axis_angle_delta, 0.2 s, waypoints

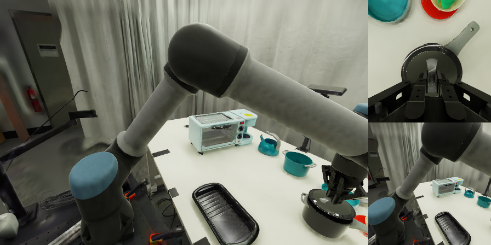R 678 -278 130, 0 -1 -100, -44 -90 1, 12. Camera 92 -395 534, 38 84 -37, 91 -41 -1

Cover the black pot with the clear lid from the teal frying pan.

position: -0.1 0.0 -0.9; rotation: 0.53 0.85 -0.01 0.5; gripper: 0.0
